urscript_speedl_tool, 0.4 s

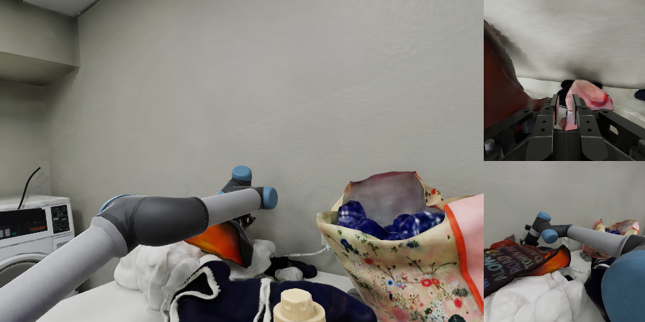R -22 291 1273, -7 82 56, 82 36 -43, 18. Camera 444, 0 1 100, 100 6 0

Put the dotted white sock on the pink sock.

speedl(in_tool([-0.001, 0.001, 0.000, 0.01, -0.01, -0.01]), a=5)
rq_move(107)
